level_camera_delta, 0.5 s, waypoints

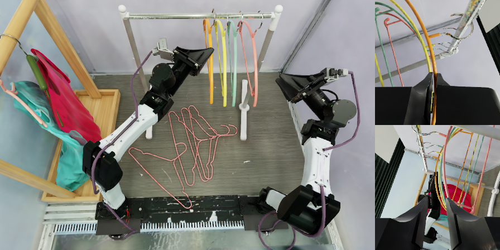R 305 510 431, -59 -22 78, 6 95 31, 31. L 72 485 524, 56 -28 78, 0 -94 -34, 6. Camera 947, 1 89 46, 100 -1 0

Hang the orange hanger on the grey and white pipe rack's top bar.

R500500500500500500501 L501510501500501500494
